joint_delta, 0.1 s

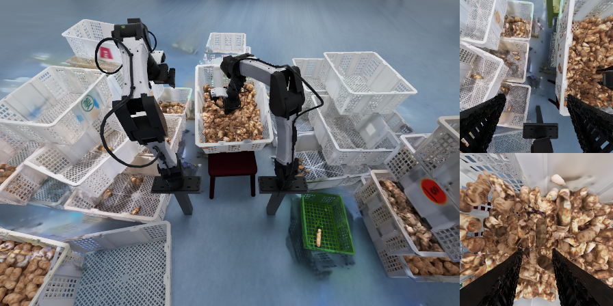R joints 32 109 99 -67 -11 -67, 326 18 463, 7 28 -96, 98 16 12, 46. L joints 13 78 100 -85 7 10, 276 275 619, 47 -2 -88, 1 -100 2, 94. Camera -404 7 1039, 62 -1 -78, 0 -100 1

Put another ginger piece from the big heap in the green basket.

R512508523520498493501
